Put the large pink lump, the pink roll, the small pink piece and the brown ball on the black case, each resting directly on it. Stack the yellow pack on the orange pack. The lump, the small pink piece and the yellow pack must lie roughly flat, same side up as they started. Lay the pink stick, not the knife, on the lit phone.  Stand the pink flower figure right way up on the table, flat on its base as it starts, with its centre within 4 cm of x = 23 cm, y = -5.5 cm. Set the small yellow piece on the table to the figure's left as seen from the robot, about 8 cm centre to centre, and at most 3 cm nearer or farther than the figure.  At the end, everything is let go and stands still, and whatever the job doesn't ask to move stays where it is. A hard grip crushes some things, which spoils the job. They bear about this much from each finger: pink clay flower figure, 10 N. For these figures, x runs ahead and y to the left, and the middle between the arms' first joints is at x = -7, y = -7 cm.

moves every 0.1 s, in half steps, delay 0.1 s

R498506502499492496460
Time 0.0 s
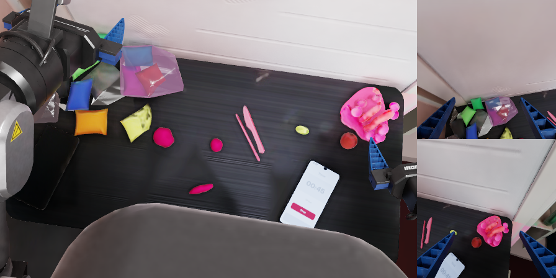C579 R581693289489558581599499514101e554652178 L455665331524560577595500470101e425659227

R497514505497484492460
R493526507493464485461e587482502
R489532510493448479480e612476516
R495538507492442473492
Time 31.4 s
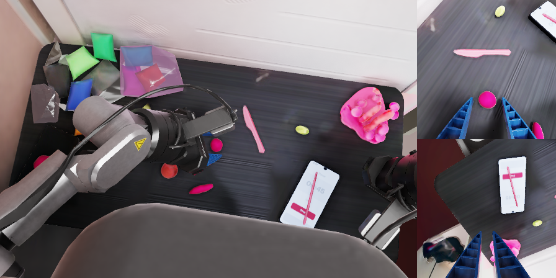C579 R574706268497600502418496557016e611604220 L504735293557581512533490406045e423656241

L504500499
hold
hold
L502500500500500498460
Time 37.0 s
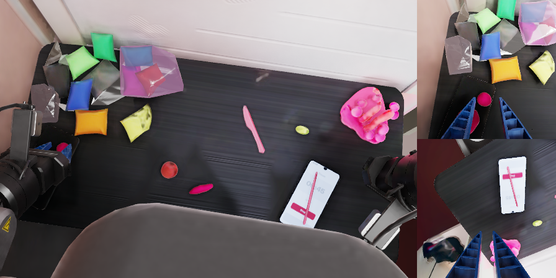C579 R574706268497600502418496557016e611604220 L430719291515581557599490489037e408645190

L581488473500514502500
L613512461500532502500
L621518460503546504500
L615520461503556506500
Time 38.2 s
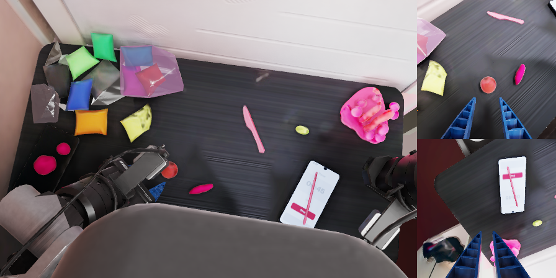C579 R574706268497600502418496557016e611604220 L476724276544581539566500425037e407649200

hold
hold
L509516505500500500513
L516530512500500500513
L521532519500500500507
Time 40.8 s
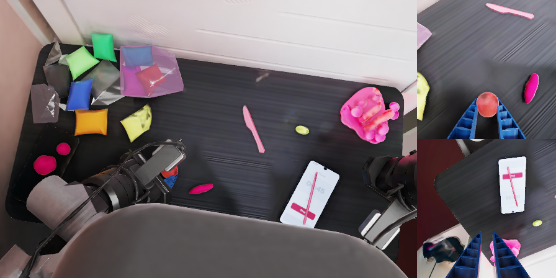C579 R574706268497600502418496557016e611604220 L482735281544581539566500425026e414654206

L500500500500500500475
L500474500
L500448500
L498444500
L496452499
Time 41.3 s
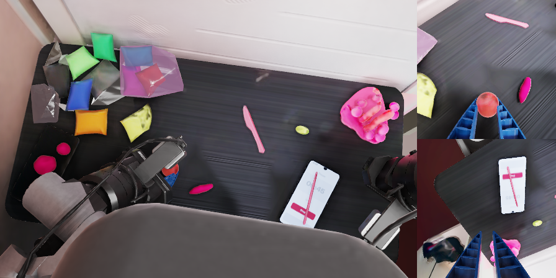C579 R574706268497600502418496557016e611604220 L482727281544581539566500425026e413653205

L496474499
L496492499
L493502497
L496502499
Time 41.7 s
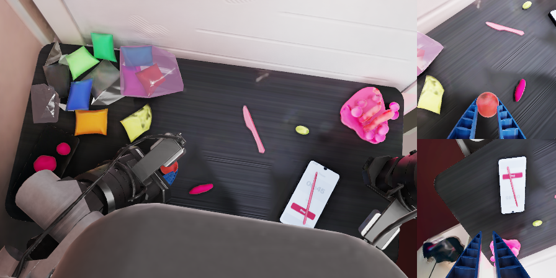C579 R574706268497600502418496557016e611604220 L482723281544581539566500425026e412653204

L496502499
L496502499
L498502498
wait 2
L475498506500494500490
L452496514500488500490
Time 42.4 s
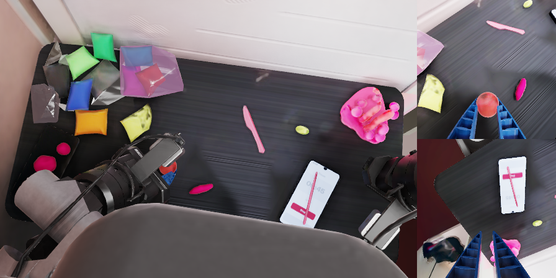C579 R574706268497600502418496557016e611604220 L480723281544581539567500426026e411652203

L409492527500474500490
L380490536500460500490
L364490538500452502490
L366488538500448500490
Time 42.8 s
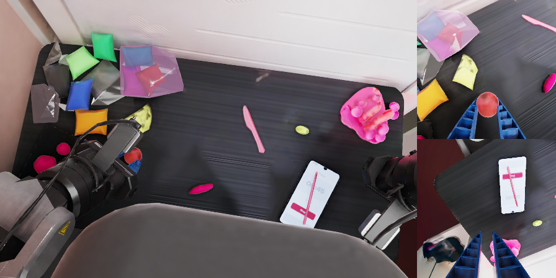C579 R574706268497600502418496557016e611604220 L458722288532581549583500445026e408649199

L366488538502448500490e519496467
L367488540502450502490e521500478
L380494534500456500490
L389500530500464500490
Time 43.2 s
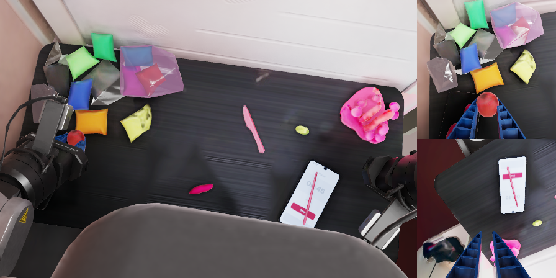C579 R574706268497600502418496557016e611604220 L432720295513581557597501477026e410648194

L432522521500478500490
L468542515502490500490
L493544507
L500538502
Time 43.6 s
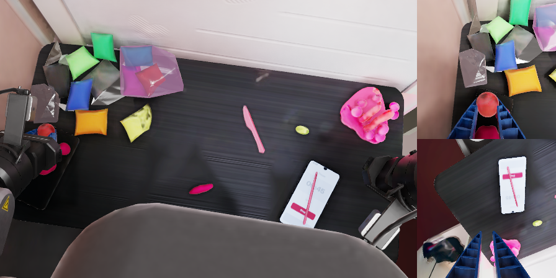C579 R574706268497600502418496557016e611604220 L421726298507581558599501488026e410649196

L505526503
L505520503
L505514505
L507512503
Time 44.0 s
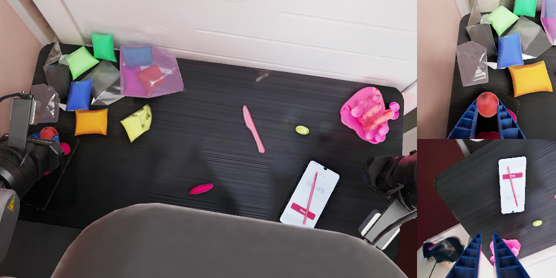C579 R574706268497600502418496557016e611604220 L421731298507581558599500488026e411650197

L505506503
L505500503e493498505
L505498503
L503498504
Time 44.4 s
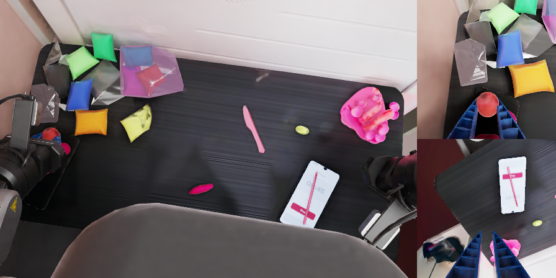C579 R574706268497600502418496557016e611604220 L422732298507581558599500488026e411650197

L503498504
L503498504
hold
hold
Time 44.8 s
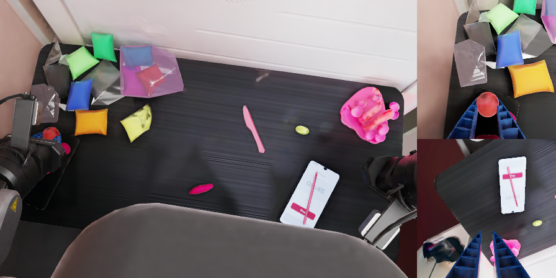C579 R574706268497600502418496557016e611604220 L422732298507581558599500488026e410650198

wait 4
L500500500500500500518
L500498500500500500518
L500482500500500500515
L500468498
L507452495
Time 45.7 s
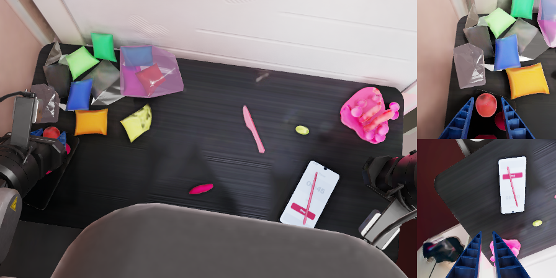C579 R574706268497600502418496557016e611604220 L423728299508581559599500487042e410649197

L519442493
L527460494
L531484493
L521500491
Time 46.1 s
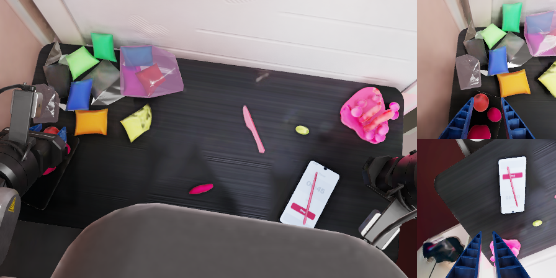C579 R574706268497600502418496557016e611604220 L427720298507581559599501487042e411649195

L507502495
L499502494
L499502496
L499502496
L499504496
L499502496
hold
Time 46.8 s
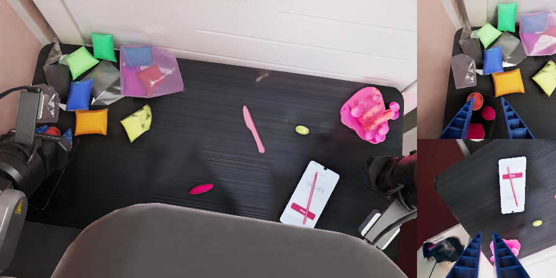C579 R574706268497600502418496557016e611604220 L428720298507581559599500487042e413649194

hold
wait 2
L510502498498504500500e500502502
L544506495498518500500e501504508
L590510492498538500500e498506514
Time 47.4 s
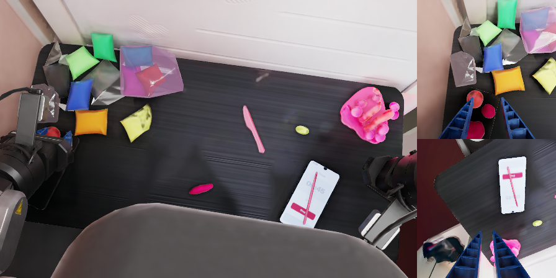C579 R574706268497600502418496557016e611604220 L431721296510581557598501482042e413650195

L624512480498556502500e495508521
L644512465498568502500e494508527
L656512448498574502500e495508529
L654508435500578502500e495508531
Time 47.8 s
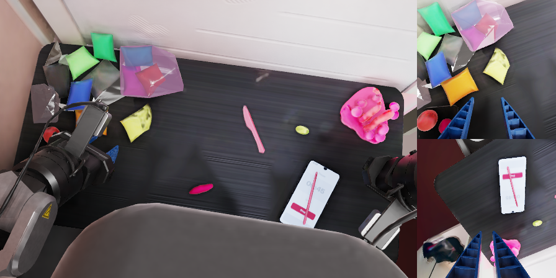C579 R574706268497600502418496557016e611604220 L459723289532583546580502441042e412651199

L644504424504578499500e495508529
L623504419504572499500e494506525
L597502422504562499500e496504523
L571500438504548499500e495502517
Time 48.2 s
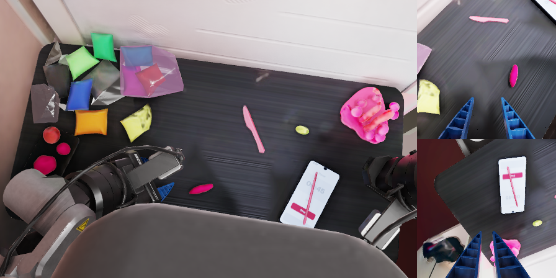C579 R574706268497600502418496557016e611604220 L485724273551581527540505409042e412652204

L540500461504528499500e496502511
L516500483502512500500e497500505
L501500496
hold
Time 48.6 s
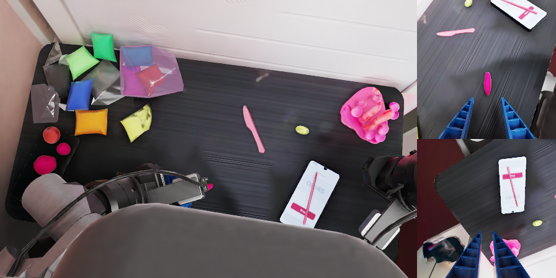C579 R574706268497600502418496557016e611604220 L490724268555581521529506404042e411653205

hold
hold
L509514507500500500490
L520528509500500500490
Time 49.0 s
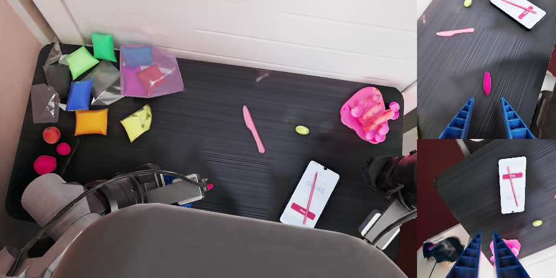C579 R574706268497600502418496557016e611604220 L490725269554581521529506404039e412653206

L526534510500500500494
L526534510
L522528509
L519522507e504506524
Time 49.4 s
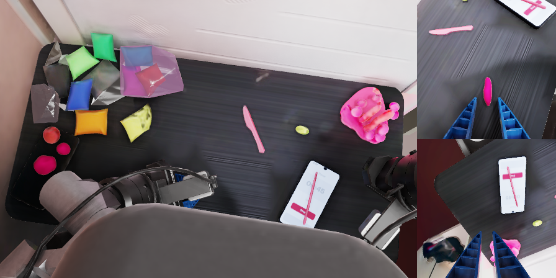C579 R574706268497600502418496557016e611604220 L494732270554581521529505404033e416655209

L513516506e498502523
L509514505
L507510503
L507506503
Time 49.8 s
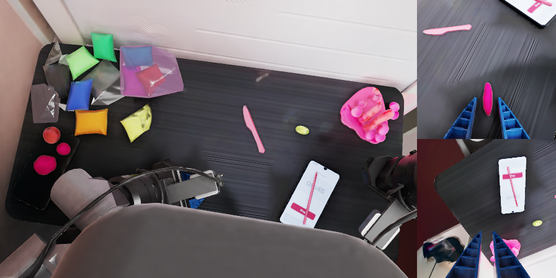C579 R574706268497600502418496557016e611604220 L496735271554581521529505404033e416656212

L505504503
L504502501e495500509
L504500499
hold
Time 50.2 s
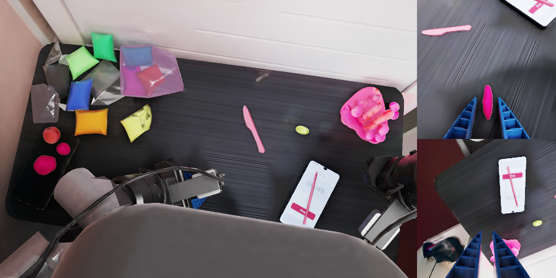C579 R574706268497600502418496557016e611604220 L497735271554581521529505404033e417656213

hold
hold
L500500502502500500467
L500500500500500500467
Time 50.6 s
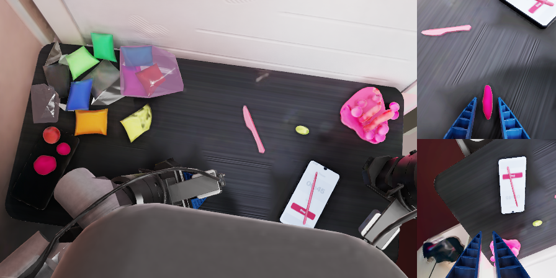C579 R574706268497600502418496557016e611604220 L497735272555581522529506405019e416656213

L500500498500500500481
L500500498500500500488
L500500500500500500488
L500500500500500500488
L500474500
L500450500
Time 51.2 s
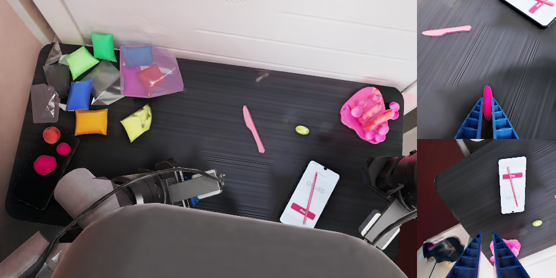C579 R574706268497600502418496557016e611604220 L497733271554581521529506404013e416656213

L500442502
L498450502
L498472502
L498490502e491498506
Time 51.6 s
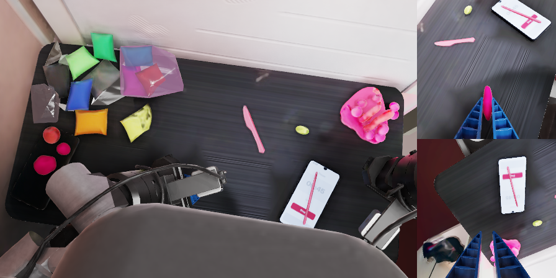C579 R574706268497600502418496557016e611604220 L497724272555581521529506404013e414655212

Le493498505
hold
L502498502
L502498502
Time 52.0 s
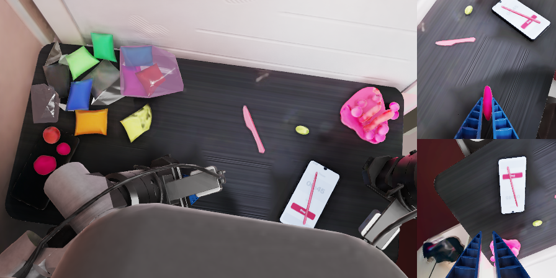C579 R574706268497600502418496557016e611604220 L497724271554581521529506404013e413654210

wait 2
L476498500500488498490
L447496500500476500490
L398500494498458502490
L369494493498446500490
L350498488496442501490
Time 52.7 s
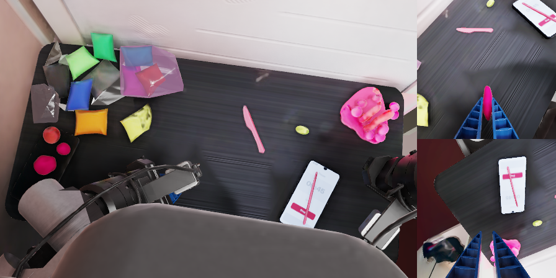C579 R574706268497600502418496557016e611604220 L480722272548580536554506416013e410649198

L350496490498442502490
L350498488498444502490
L354496487498446500490
L354494489498448500490e516454439
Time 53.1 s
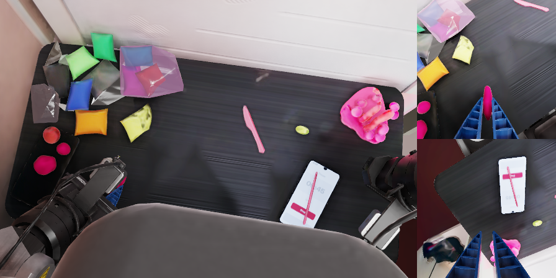C579 R574706268497600502418496557016e611604220 L450721271530580551582506443013e408638181

L354494489498450500490e516462451
L363496490498456500490
L371502491498462502490
L414526492498476502490
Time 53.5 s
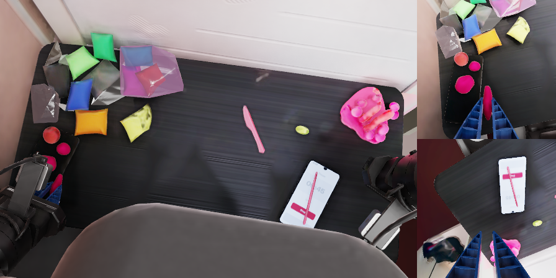C579 R574706268497600502418496557016e611604220 L423719271513580558596505472013e409633174

L452548492498486500490
L483548497
L498540498
L502530500
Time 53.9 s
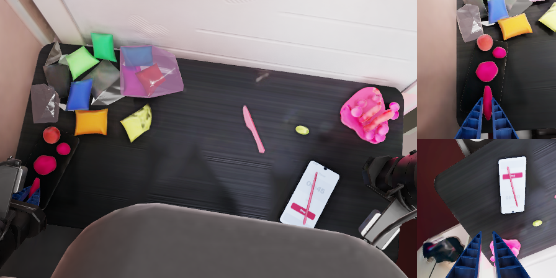C579 R574706268497600502418496557016e611604220 L417728270509581558597506477013e409634175

L500524498
L500516500
L502514498
L502508500
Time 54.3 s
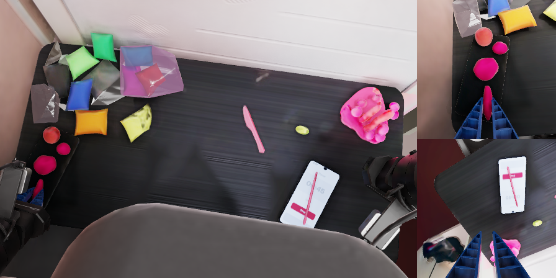C579 R574706268497600502418496557016e611604220 L417731270509581558597506477013e409635176

L502504498
hold
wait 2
L500500498500500500514
L500500498500500500512
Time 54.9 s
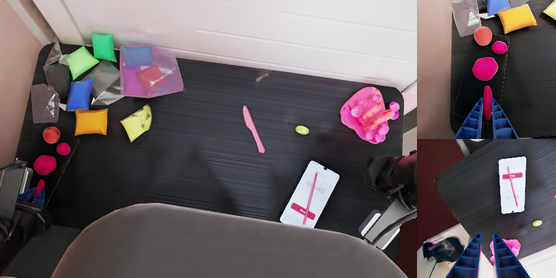C579 R574706268497600502418496557016e611604220 L417732270509581558597506477014e409635176

L500480498500500500510
L500460498
L503432504
L507418507500504500500
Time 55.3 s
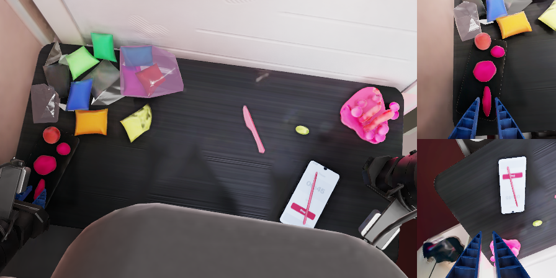C579 R574706268497600502418496557016e611604220 L418724270510581558597505477024e409634175

L535446531500510500500
L562484547498514500500
L590502568501522496500
L600510577501528494500
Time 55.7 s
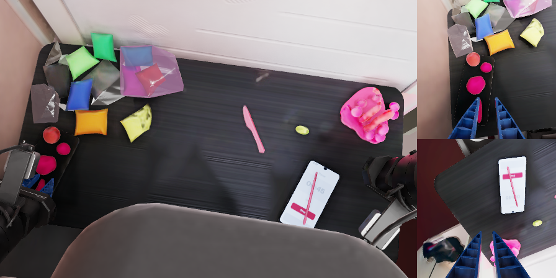C579 R574706268497600502418496557016e611604220 L430719278516581556595504468024e409638180

L602516577499532494500
L604514578499536494500
L595512574499532496500
L586512569502528498500
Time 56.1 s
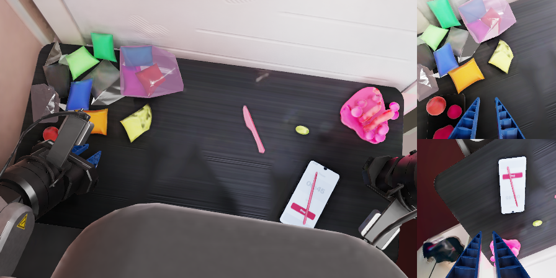C579 R574706268497600502418496557016e611604220 L450722292531581549585499447024e408648197

L565508550502518498500
L544504533500512498500
L521502515
L507500507
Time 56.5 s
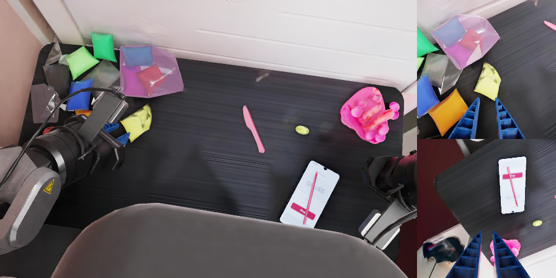C579 R574706268497600502418496557016e611604220 L460723299537581546579498439024e409652209

hold
hold
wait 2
L503510508500500500540
L508520513500500500540
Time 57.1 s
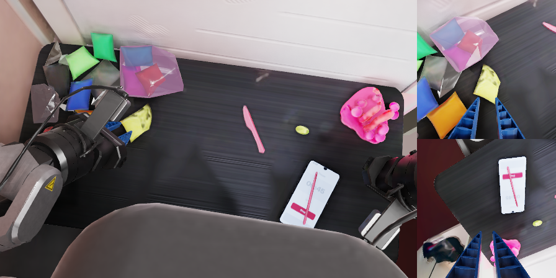C579 R574706268497600502418496557016e611604220 L460725300537581546579499439038e410653210

L515524516500500500531
L515526516500500500511
L515528518
L515530518
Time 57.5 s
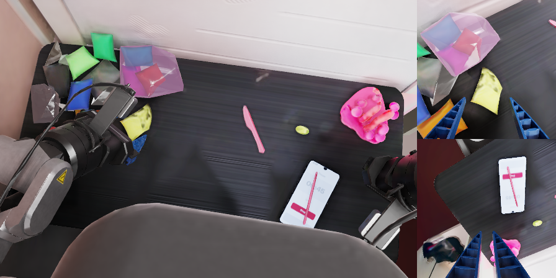C579 R574706268497600502418496557016e611604220 L463731303537581545579498439068e413655214

L513522516
L510516513
L508512509
L507510507e492498513
